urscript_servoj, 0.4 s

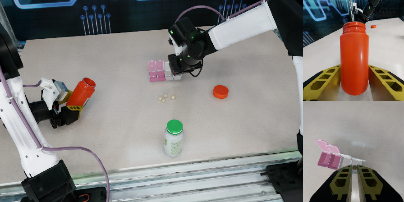R joints 35 116 74 -12 15 18, 430 -55 45, 60 12 -79, 20 -98 0, 9. L joints 29 108 40 -17 76 94, 305 285 52, 47 -84 -26, -88 -44 -16, 52. Camera -294 136 620, 71 -9 -70, -14 -99 -1
servoj([0.6047, 2.0216, 1.2934, -0.2141, 0.2555, 0.3182]) # right
rq_move(230) # right
servoj([0.4985, 1.8782, 0.7017, -0.2918, 1.3196, 1.6352]) # left
rq_move(113) # left

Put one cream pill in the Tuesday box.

servoj([0.6063, 2.0250, 1.2750, -0.1916, 0.2533, 0.3199]) # right
rq_move(243) # right
rq_move(157) # left
